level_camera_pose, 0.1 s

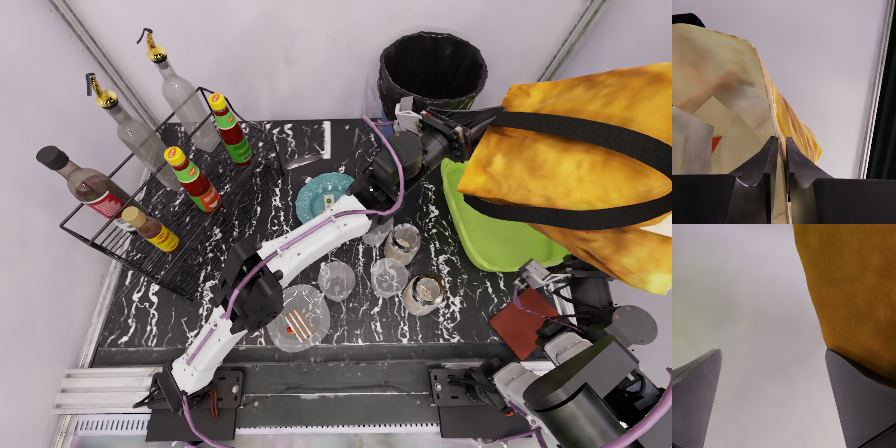R 492 552 240, 5 -11 99, -26 -96 -9, 83. L 254 388 384, 74 -29 60, -41 -91 6, 8. Camera 780, -2 90 43, 100 2 0
R623638310505489599474404491083 L563597346574471560459409506008

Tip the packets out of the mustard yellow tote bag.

R620646308500495600476403495086 L567594340576461552451413506000
